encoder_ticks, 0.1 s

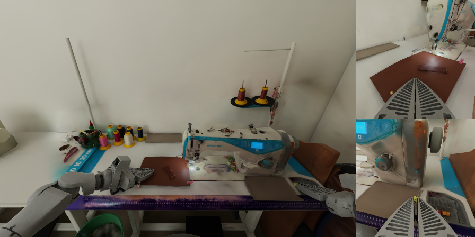R joints -115 -32 46 -115 32 -31 37, 287 -495 54, 82 19 -53, 22 -98 -1, 7. L joints 82 42 2 -105 -24 19 -40, 400 158 20, 60 -67 -44, -75 -66 -1, 0. Base. Camera -124 24 583, 89 0 -45, 0 -100 0
745,1685,2568,735,2409,1698,2470,7,2976,2531,2069,856,1776,2260,1598,0,0,0,2048

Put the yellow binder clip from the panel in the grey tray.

750,1677,2572,756,2408,1705,2481,0,2975,2532,2071,857,1776,2267,1599,0,0,0,2048
